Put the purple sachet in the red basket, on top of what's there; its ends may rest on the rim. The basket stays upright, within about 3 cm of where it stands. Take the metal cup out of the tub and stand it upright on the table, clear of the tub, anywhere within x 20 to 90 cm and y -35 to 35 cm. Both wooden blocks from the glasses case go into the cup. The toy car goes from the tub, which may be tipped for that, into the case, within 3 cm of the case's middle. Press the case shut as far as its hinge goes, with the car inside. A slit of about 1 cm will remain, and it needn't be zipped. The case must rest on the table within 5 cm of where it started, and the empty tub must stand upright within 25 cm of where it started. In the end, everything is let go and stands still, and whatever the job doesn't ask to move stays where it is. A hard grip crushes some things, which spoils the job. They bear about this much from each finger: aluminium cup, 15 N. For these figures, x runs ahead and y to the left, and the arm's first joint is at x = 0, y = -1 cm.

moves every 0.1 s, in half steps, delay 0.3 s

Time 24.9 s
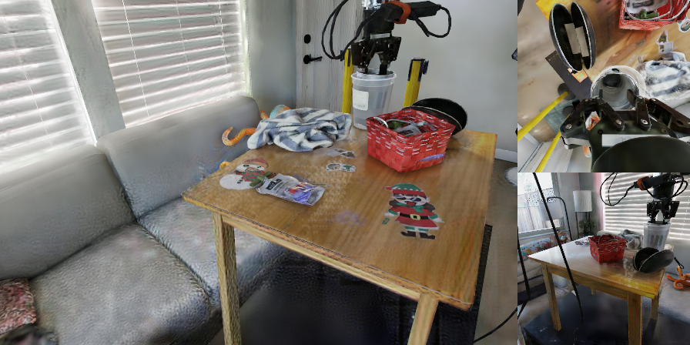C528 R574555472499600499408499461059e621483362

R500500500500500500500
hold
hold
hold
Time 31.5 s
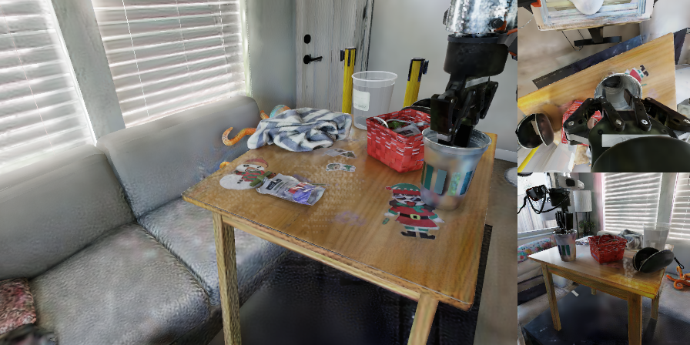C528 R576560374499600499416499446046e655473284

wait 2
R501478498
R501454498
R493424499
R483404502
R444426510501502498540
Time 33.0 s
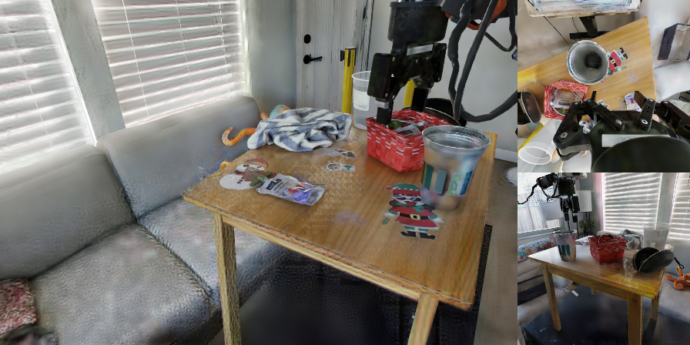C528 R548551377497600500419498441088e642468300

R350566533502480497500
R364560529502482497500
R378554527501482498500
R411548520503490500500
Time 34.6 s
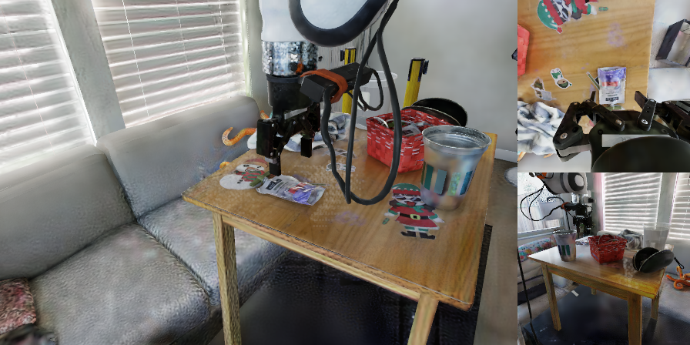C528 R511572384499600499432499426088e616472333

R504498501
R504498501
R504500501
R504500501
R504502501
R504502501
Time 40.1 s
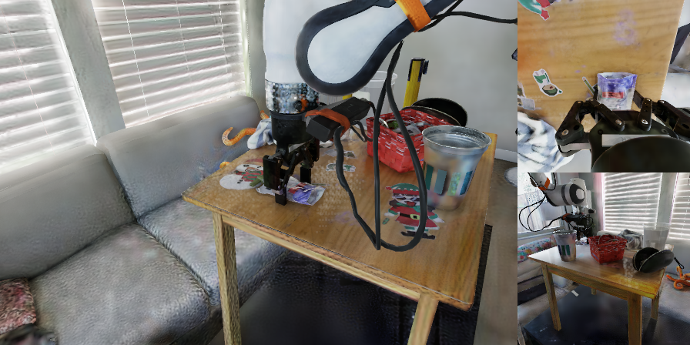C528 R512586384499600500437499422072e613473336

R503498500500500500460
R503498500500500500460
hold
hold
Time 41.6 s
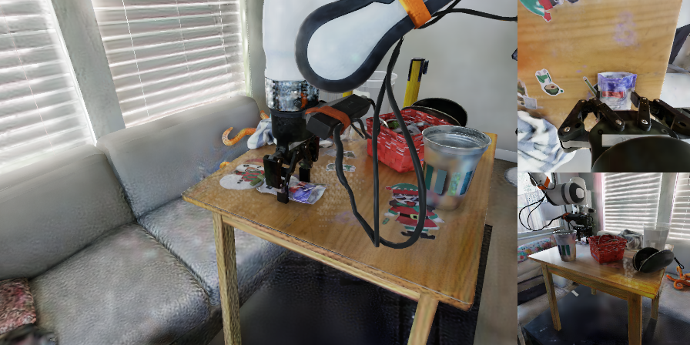C528 R512584384500600500437500423069e615472335

R587390545
R607410555
R622426559
R632444562
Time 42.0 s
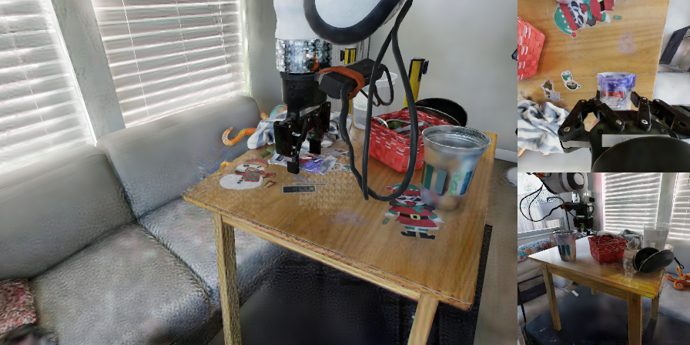C528 R520567388500600500436501423069e621469328

R635456561
R621472556505510509490
R606484549513522513490
R595496543519534518490
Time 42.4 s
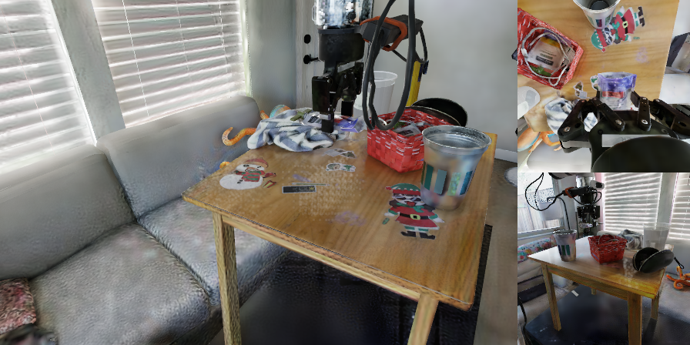C528 R539555399501600500436500423069e629467320

R587504542525538520490
R587510542527544521490
R588514543527546521490
R587516545527548521490
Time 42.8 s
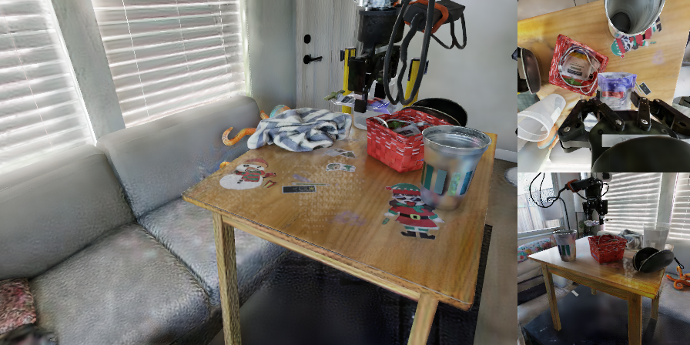C528 R554552407496600507426501433069e635466312

R586518546528548522490
R572536538524540518490
R561552529519530515490
R539566512513518510490
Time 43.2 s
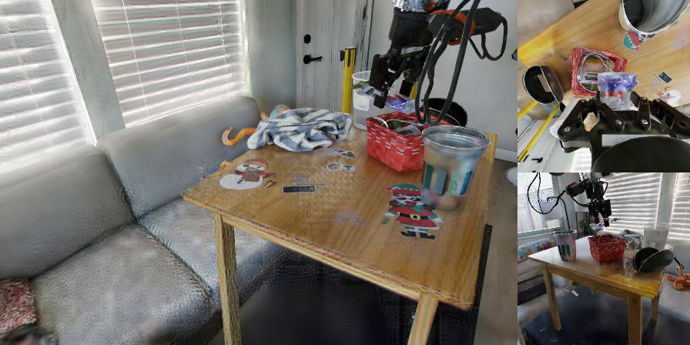C528 R567553415490597521412501452069e639466303

R522570504509510505490
R511562499508506503490
R507554498506504502490
R502536501506502502490
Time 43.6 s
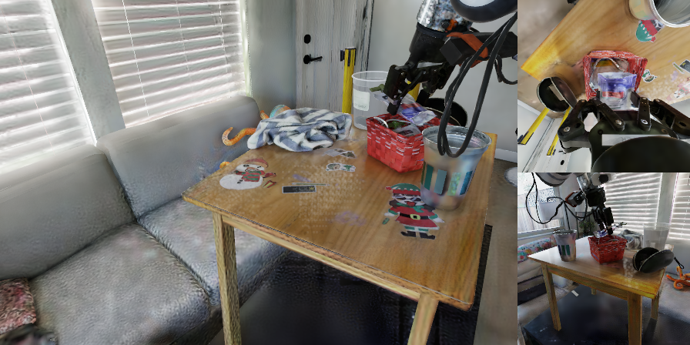C528 R574561417488595528407499463069e641467299

R499522507
R497512510
R496506512
R496506512
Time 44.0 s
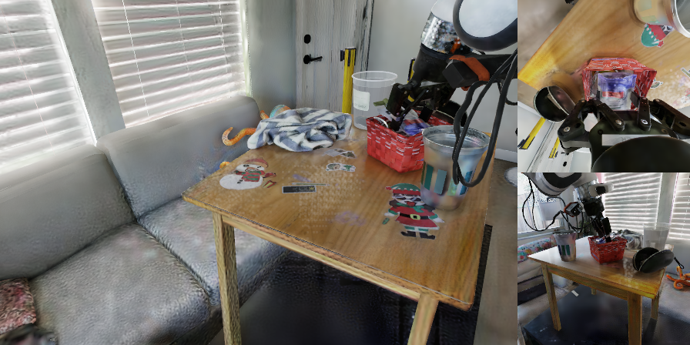C528 R576567415488595529407499464069e640467299

R497506510
R498506509
R499506507
R499506507
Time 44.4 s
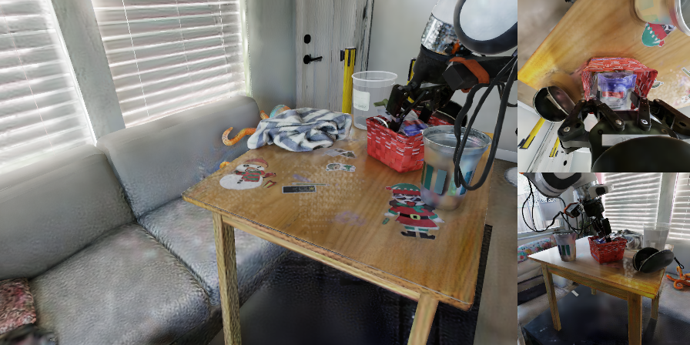C528 R575567416487595530407499464069e640467299

R499504504
hold
hold
hold
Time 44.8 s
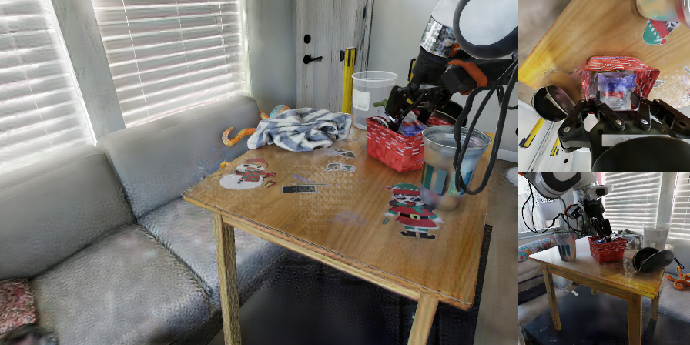C528 R575567417487594531406499465069e640467299

hold
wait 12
R501500498498500499514
R501500498498500499513
R501500498498500499513
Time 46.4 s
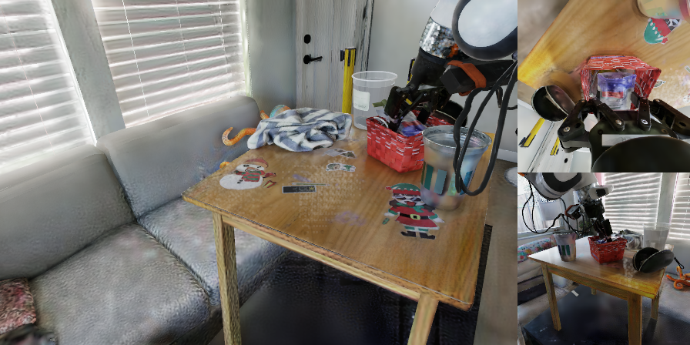C528 R575567417487594531407499465069e640467300

R501500498498500499508
hold
hold
hold
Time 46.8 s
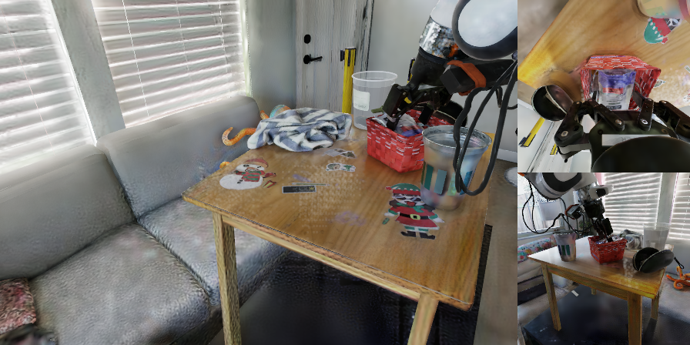C528 R575567417487594531407499464082e640467300

hold
hold
hold
hold
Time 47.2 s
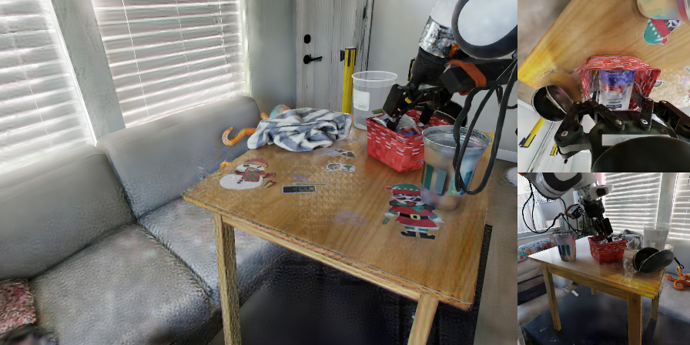C528 R575567417488594531407500464082e640467300

R500480500
R500460500
R504424505
R511398509502498501500
R525410517499472492506
R536436525496446482506
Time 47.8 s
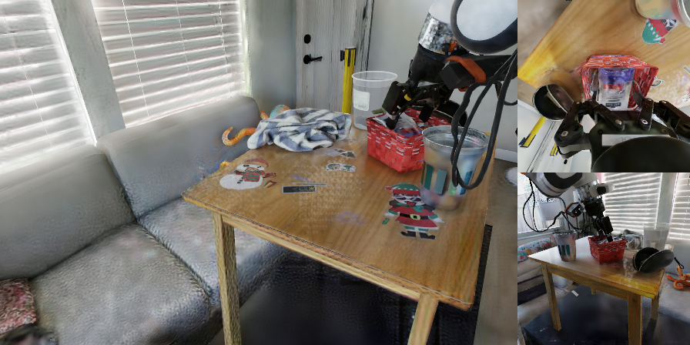C528 R574564417488595530406500465082e640467299

R543470536491426475505
R543494543488416473500
R538506552486412472500
R534512557485410471500
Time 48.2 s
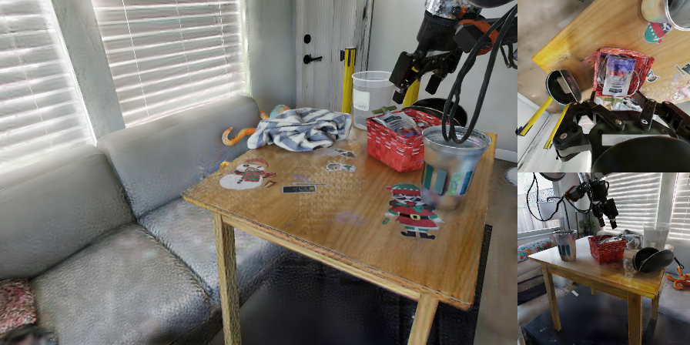C528 R580552420491596527415506448088e642467299

R533512559485408471500
R530510559486408469500
R530508559488408470500
R530508559488408470500
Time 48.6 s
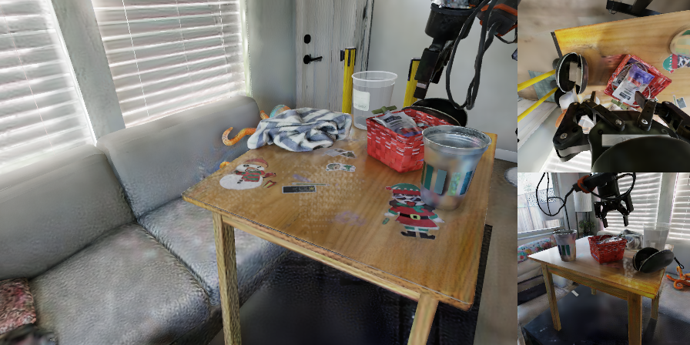C528 R588552427497598518446514417088e642466308

R532506560486408472500
R533506559486408472500
R535510560486408472500
R533514559486410472500
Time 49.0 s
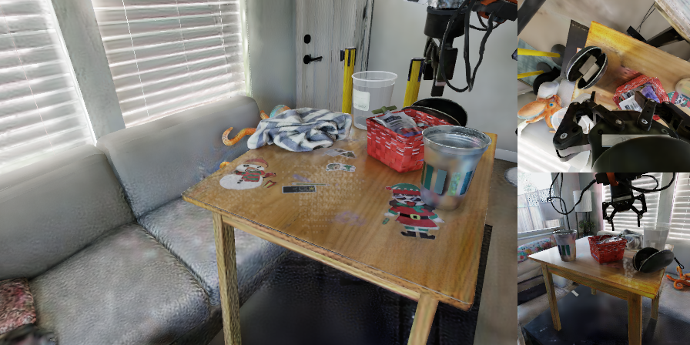C528 R595553435507599513489514402088e639466317

R535528563487422475500
R539542568489432479500
R532542557491450485500
R522540550495462491500
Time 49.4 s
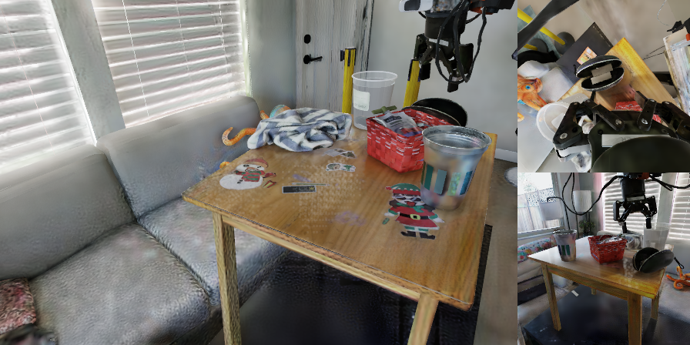C528 R603555443517598512533506406088e637466325

R505524536498474496500
R494512524500482500500
R488504516503488502500
R489500511502490504500
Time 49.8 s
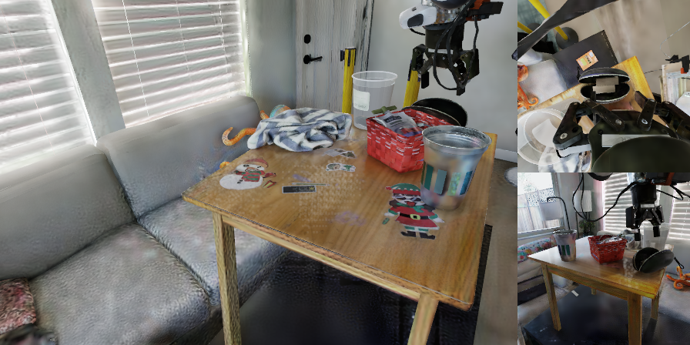C528 R609561449523597511550498414088e635467331

R489500511502492504500
R488502509502492504500
R489502507502494504500
R492504504
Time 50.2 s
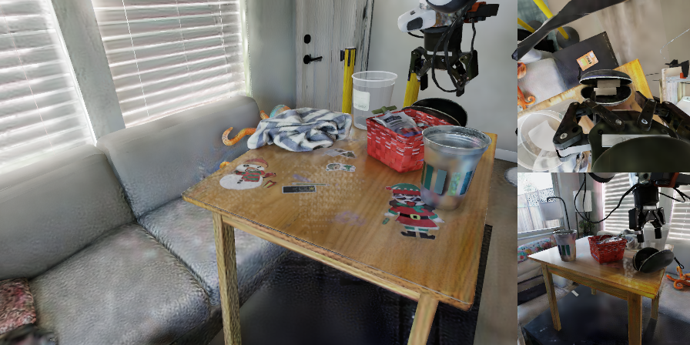C528 R609561450524596511553497415088e634468332

R493506499
R494506498
R494504495
R496504495
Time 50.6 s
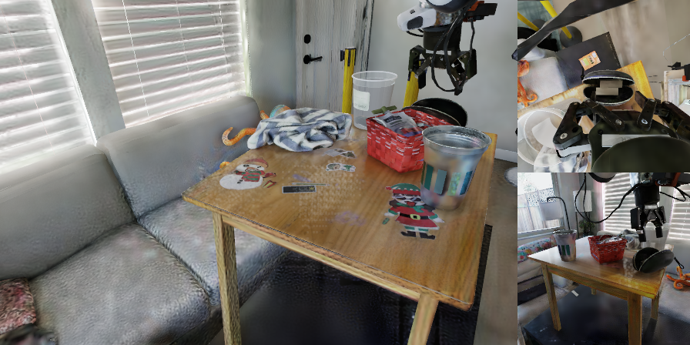C528 R609561451523596513555499416088e634468332

R498502496
hold
hold
hold
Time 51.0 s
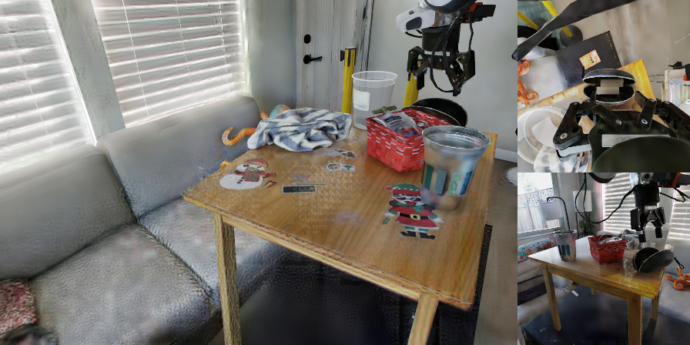C528 R608561451522597513555499416088e634468333

R507520501498500503500
R512540504495500506500
R521564509494502511500
R526582515493502512500
R525578514494502508500
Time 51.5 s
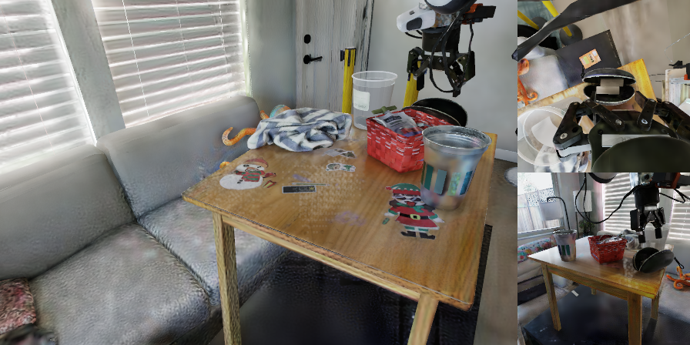C528 R608563451520597512555499416088e634468334

R521566512495502506500
R514552508
R509542505
R508536503
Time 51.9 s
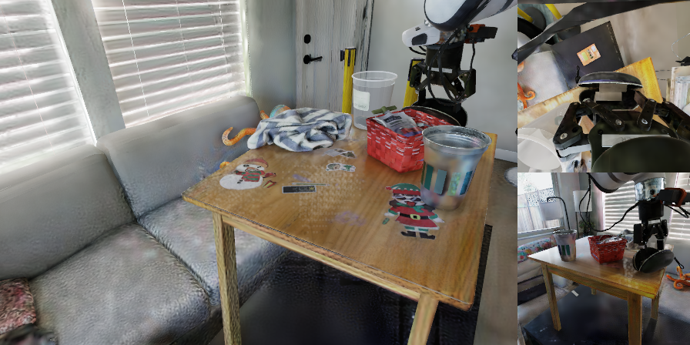C528 R611574453515598509554499416088e633469337

R509534502
R507522501
R507514501
R506504502
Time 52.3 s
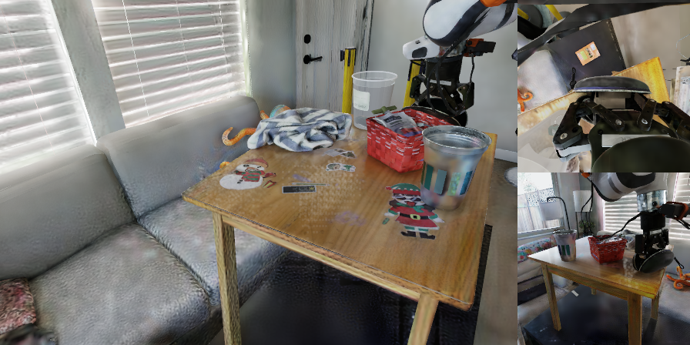C528 R612581453514599508554499416088e633470340

R504500501
R504500501
R504500501
hold
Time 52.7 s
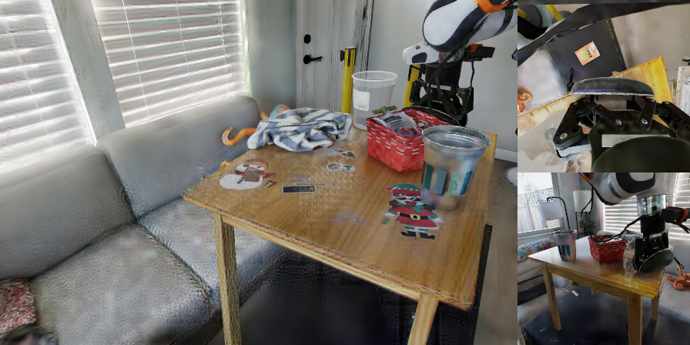C528 R612582453514599508554499416088e632470341

hold
hold
hold
hold
hold
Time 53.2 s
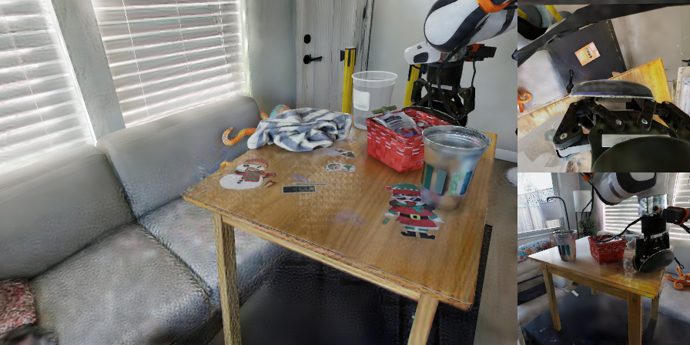C528 R613582454514599508554499416088e633470341

hold
R501500498500500500460
R501500498500500500460
R500500500500500500460
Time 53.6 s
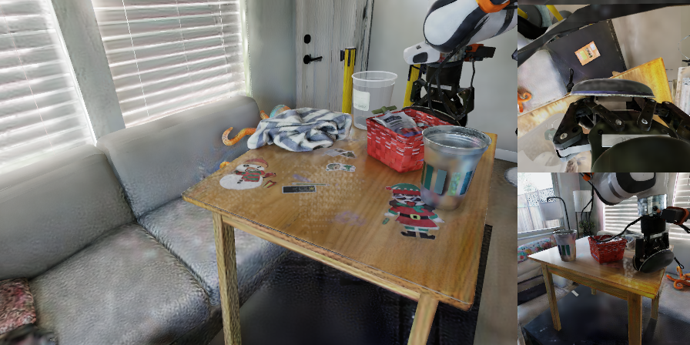C528 R613582453514599508554499416088e632470341

R500500500500500500460
R500500500500500500460
R500500500500500500460
R500500500500500500460
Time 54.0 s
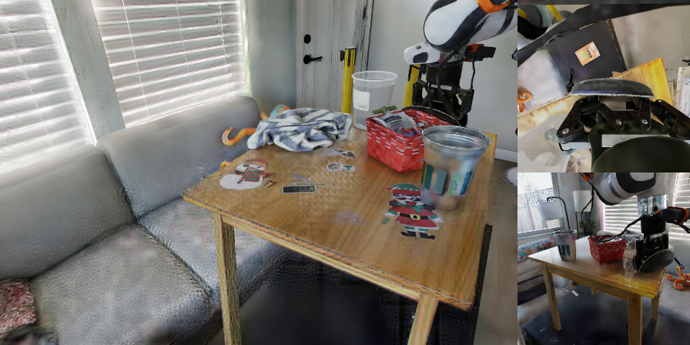C528 R613582453514599508554499416075e633470341

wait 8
R498478499
R495456496
R492410494
R490368490
R487342485
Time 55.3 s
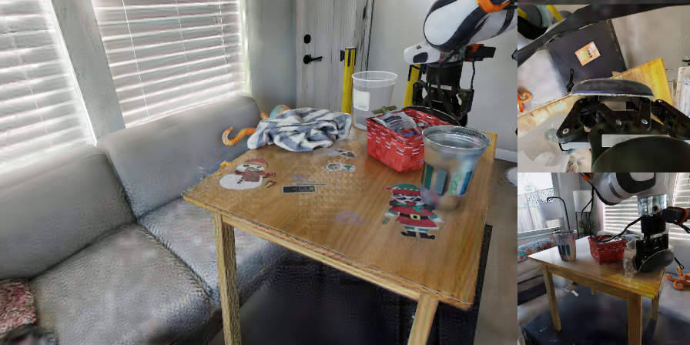C528 R613582454514599509554500416075e633470340

R483332479
R463364459
R444400442496502502490
R418448416492506504490
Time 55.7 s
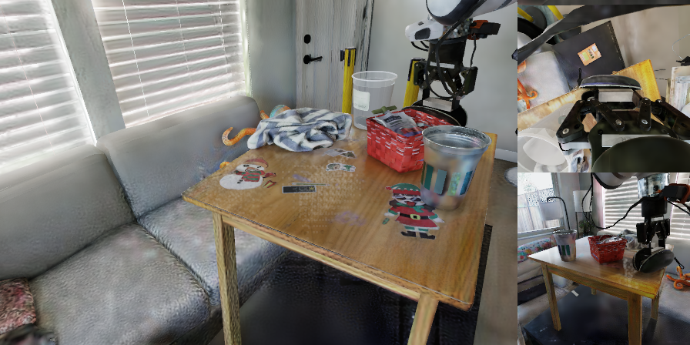C528 R611563453514599509554501416075e635468335

R403478400491510505490
R396498386492512507490
R396506379492512507490
R401506373492512507490
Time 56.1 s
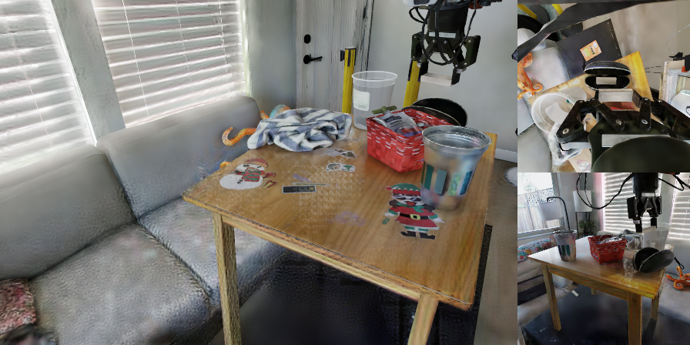C528 R600552444511599508554501416075e636467327

R404502372492514507490
R406500374494514508490
R406500374494514508490
R407502375494514508490
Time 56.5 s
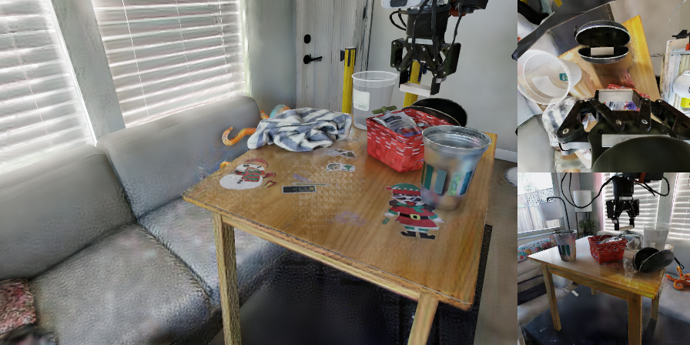C528 R582554428506600504551500414075e636466322

R405502378494512508490
R405504381497512508490
R404504385497512508490
R410514395497514508490
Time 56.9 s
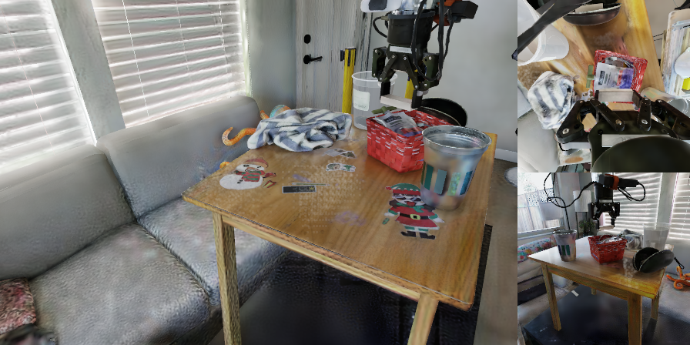C528 R565555410501600500547499412075e637466316

R417524405497514510490
R430556421498512506490
R443582433499508504490
R460600451500506500490
